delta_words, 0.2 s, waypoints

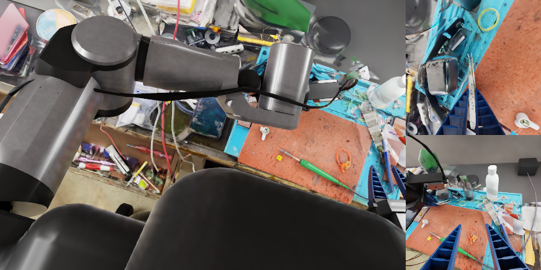R 334 664 42, -4 53 85, 99 14 -4, 40. L 163 784 222, 18 95 24, 11 23 -97, 10. Camera 834, 0 99 17, 100 0 0

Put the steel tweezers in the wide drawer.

R left 1 tipaway 0 open 1 L left 1 away 1 tipaway 0 close 10
